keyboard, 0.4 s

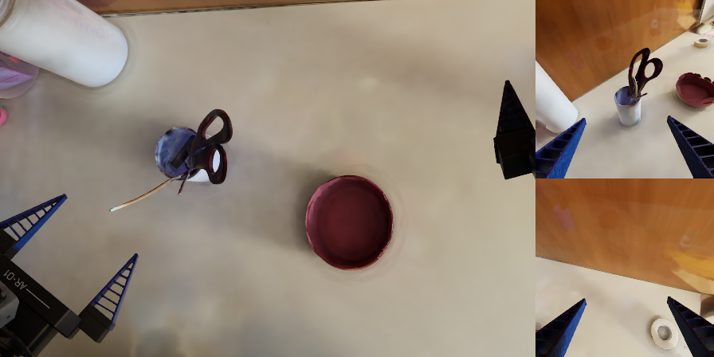R 119 628 140, -21 56 80, 97 0 25, 103. L -364 673 0, 54 37 75, 77 14 -62, 103. Camera 861, -24 97 8, 97 24 0

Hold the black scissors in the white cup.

L> d3 s3
